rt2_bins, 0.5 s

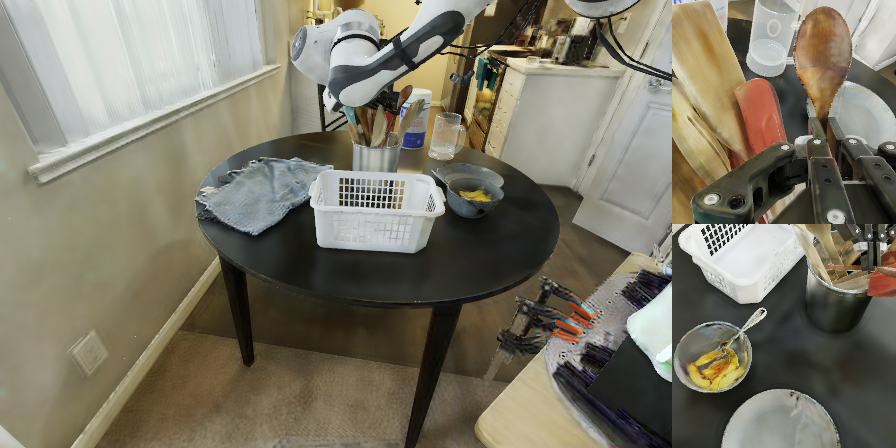R 710 -42 225, -1 -87 -48, -97 -11 22, 8. Camera 67 640 449, 67 -50 -55, -59 -80 2

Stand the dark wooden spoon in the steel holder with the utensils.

0 128 133 117 128 128 128 254
